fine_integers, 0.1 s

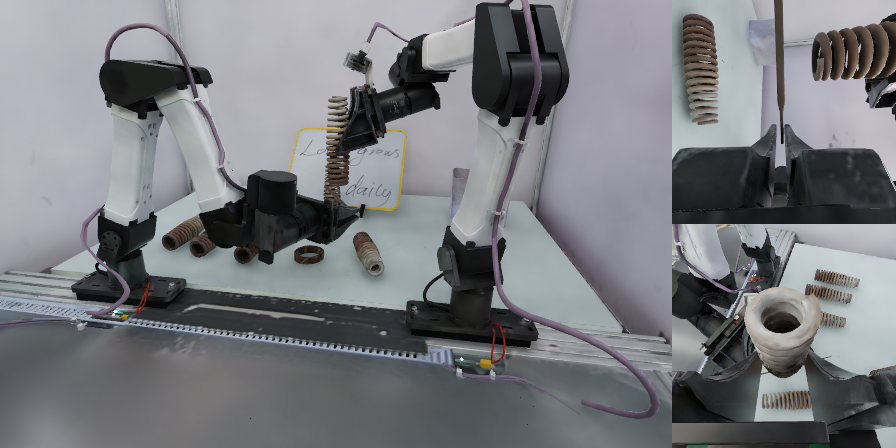R 178 -59 268, -27 92 -30, 96 27 -2, 47. L 114 -93 152, 93 -38 -3, 0 -9 100, 4. Camera -598 -197 403, 92 17 -36, 18 -98 0
17839,-5867,26849,-11978,-15627,-8583,4653,11369,-9305,15248,14451,8810,9747,418

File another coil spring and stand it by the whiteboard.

17839,-5867,26849,-11978,-15627,-8583,148,8487,-10021,16504,14381,8493,9028,0
